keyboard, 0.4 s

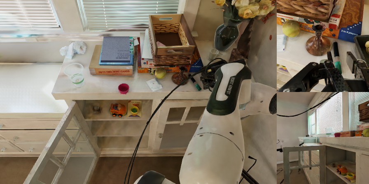R 317 626 563, -26 55 79, 94 -2 33, 32. Camera 1143, 0 79 61, 100 0 0

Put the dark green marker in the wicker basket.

> d4 f34 w10 x1
